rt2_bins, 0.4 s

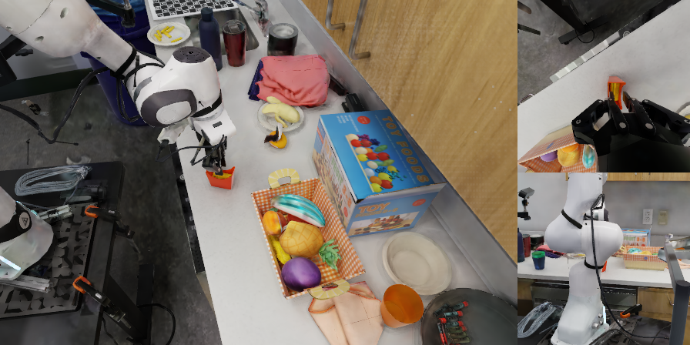R 507 135 73, 7 -2 -100, 33 94 0, 27. Camera 539 -469 800, 8 62 -78, 99 -12 0

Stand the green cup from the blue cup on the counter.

0 128 128 130 128 129 127 178
